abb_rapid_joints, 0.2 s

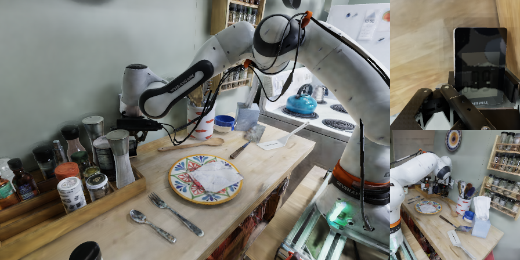R joints 1 55 35 -79 -41 138 67, 701 353 35, 20 11 -97, 34 92 17, 60. Camera 27 631 472, 63 -63 -45, -69 -72 4
MoveAbsJ [0.7,55.3,34.6,-79.3,-40.9,138.1,67.5], vmax, fine, tool0;
g_MoveTo 59.9;

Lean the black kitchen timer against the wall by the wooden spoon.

MoveAbsJ [-1.2,52.1,35.0,-84.1,-40.9,139.4,68.6], vmax, fine, tool0;
g_MoveTo 19.7;
